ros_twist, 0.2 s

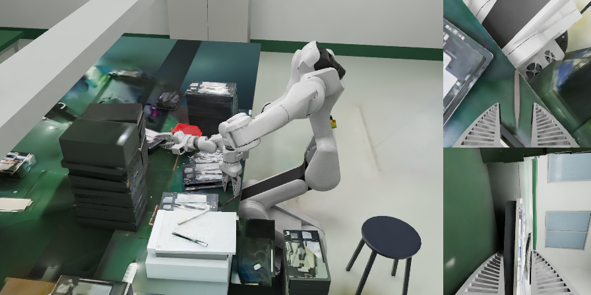R 739 -213 39, 93 -30 -21, 20 -6 98, 40. L 300 163 50, -1 1 -100, -80 60 1, 50. Camera 131 1625 1294, 12 -82 -56, -99 -14 0

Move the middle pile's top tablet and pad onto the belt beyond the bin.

right_twist: {linear: {x: -0.002, y: -0.001, z: -0.004}, angular: {x: -0.02, y: -0.02, z: -0.01}}
right_gripper: {position: 0.044}
left_twist: {linear: {x: 0.000, y: 0.000, z: 0.000}, angular: {x: 0.00, y: 0.00, z: 0.00}}
left_gripper: {position: 0.050}
